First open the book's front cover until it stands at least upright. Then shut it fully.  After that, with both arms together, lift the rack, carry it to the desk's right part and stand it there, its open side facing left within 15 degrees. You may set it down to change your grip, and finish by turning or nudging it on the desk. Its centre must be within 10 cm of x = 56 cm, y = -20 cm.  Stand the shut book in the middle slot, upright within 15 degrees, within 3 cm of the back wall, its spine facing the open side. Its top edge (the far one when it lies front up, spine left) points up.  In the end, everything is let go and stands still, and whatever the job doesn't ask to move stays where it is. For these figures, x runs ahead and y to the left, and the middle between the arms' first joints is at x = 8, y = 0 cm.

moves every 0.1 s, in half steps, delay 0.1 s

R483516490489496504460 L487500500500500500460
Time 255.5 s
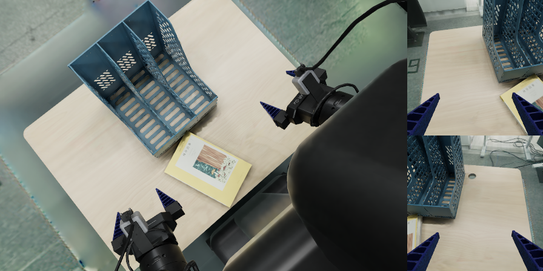C581 R541693314437557553564500577103e633631238 L458695243455557569584501554104e526633144

R467534480476492509460 L476498502500500500460
R449552472465488514460 L463498502498500499462
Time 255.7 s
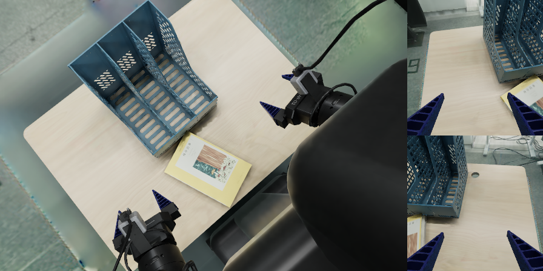C581 R538696312434559546562509578071e634633243 L456694243455557569584501554072e523634144

R438562466459486515460 L456498505498500499481
R435568464458484516471 L448498506500500500492
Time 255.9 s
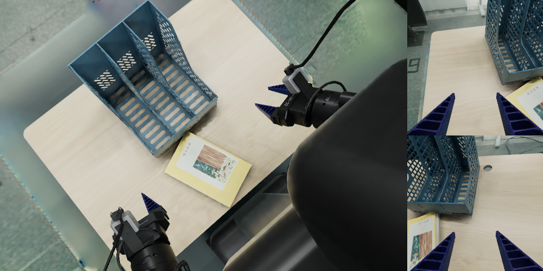C581 R531703308428561533557525578044e634636254 L452694244456558569584501554054e519636144

R435568464457484518486 L446498505
R436570465455484517500 L448498503498498499500
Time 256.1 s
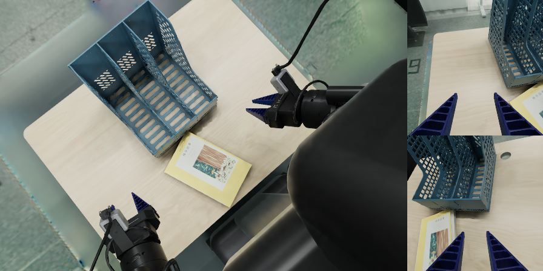C581 R522711302421559514548546574030e633639271 L445694244456558569584500554053e513638144

R436568465458484516500 L452498504
R466546485477490508500 L470498503e464504498
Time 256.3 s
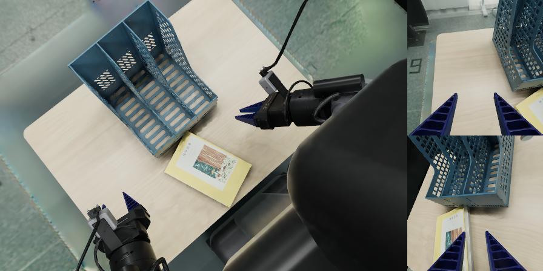C581 R517715299417556504542558570030e630640281 L442694245456558568584500554053e509639144

R480530483485490504500 L476500502e468502496
R476526482484492505500 L486500502
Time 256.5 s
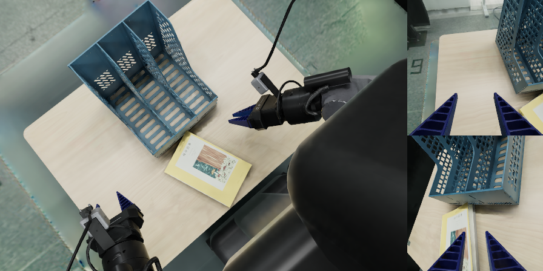C581 R514718297416554498539563567030e626639292 L440694245456558568584500554053e506639144

R488528499492496501500e474516511 L493498502
R477540490482494504500e463554450 L486500502
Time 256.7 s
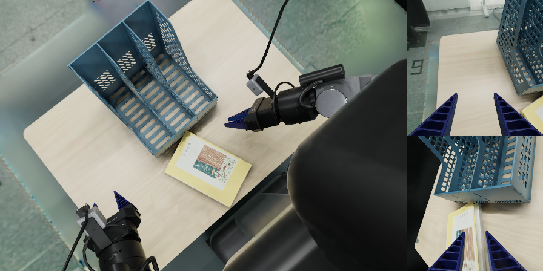C581 R513721296416553494536565567030e623641294 L439694245456558568584500554053e505639144

R476530489478498506500 L486500502
R474528495480498507500 L483500500
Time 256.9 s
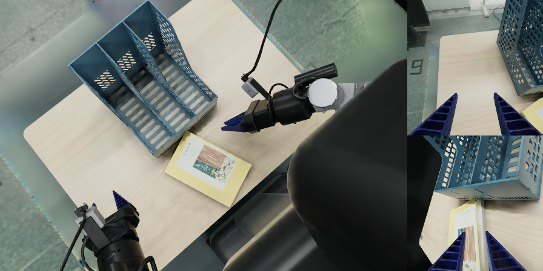C581 R510724294414550488534572561030e619646290 L437694245456558568584500554053e504639144

R467534488477494510500 L482500501
R470532490480496507500 L482498501
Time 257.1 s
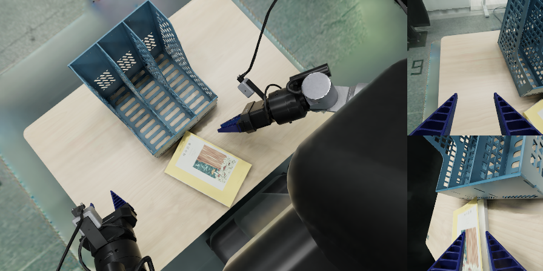C581 R506727292413545481528578556030e614650288 L436694245456558568584500554053e502639144

R481526498485498504500 L487500500
R492512501493498502500 L493502500
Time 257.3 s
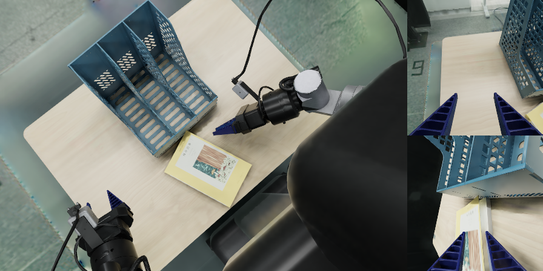C581 R504729291412543478527581552030e609653287 L434694245456558568584500554053e501640144

R498504503
hold
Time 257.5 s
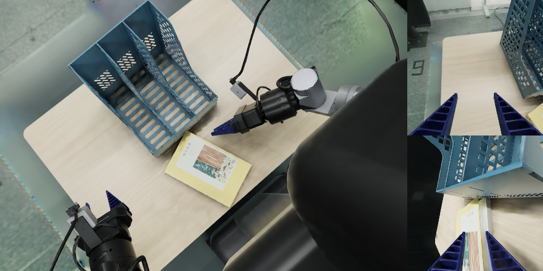C581 R504730291412542477526582551030e607653287 L434694245456558568584500554053e500640144

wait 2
R493518490
R487536478
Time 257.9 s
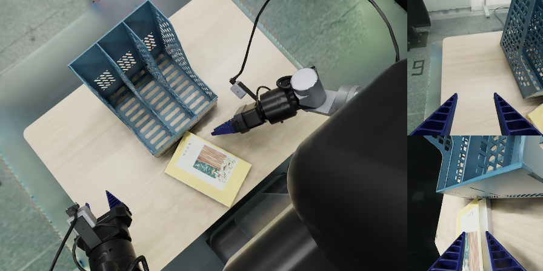C581 R503731291412543477526582552030e606654286 L434694245456558568584500554053e500640144

R484532465
R484522468
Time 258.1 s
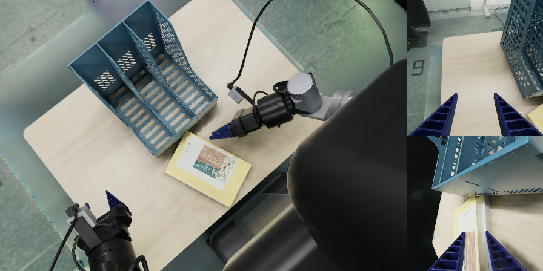C581 R502735288412542477526582551030e603655284 L434694245456558568584500554053e500640144

R484506468498498499500
R485496466500496497500e499504482
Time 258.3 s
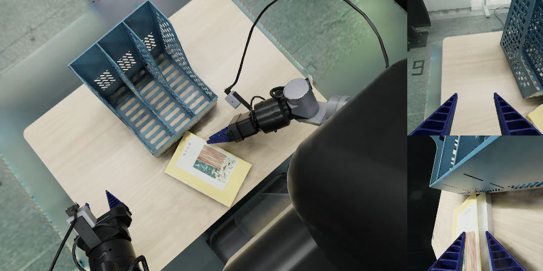C581 R500736284413543477527582550030e602656283 L434694245456558568584500554053e500640144

R484476471498488493500e505496506
R486464475494484491500
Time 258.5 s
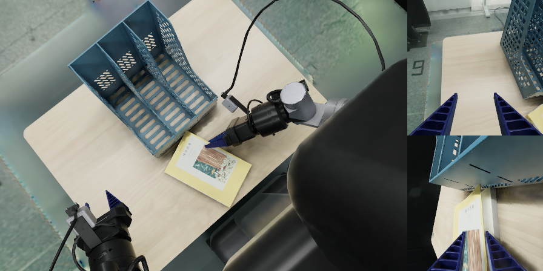C581 R499735281415545473528582550030e602656284 L434694245456558568584500554053e500640144

R486464485496478489500
R486470482494476488500
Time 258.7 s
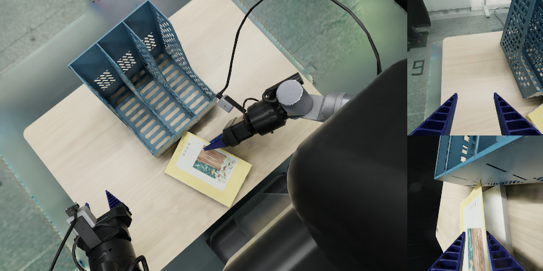C581 R498731279419548466528582550030e602654289 L434694245456558568584500554053e500640144

R487476488496476489500
R487482490496478489500
